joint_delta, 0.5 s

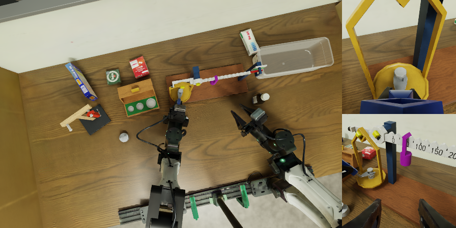R joints 14 70 22 36 -13 -5, 352 -126 194, 87 44 -23, 45 -89 0, 37. L joints -21 108 37 55 1 -1, 439 82 110, 89 -35 -29, -37 -93 0, 14. Camera 330 135 935, 9 -1 -100, -22 -97 -1

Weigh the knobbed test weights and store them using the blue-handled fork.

R500500500500500500499 L500497492500500500486
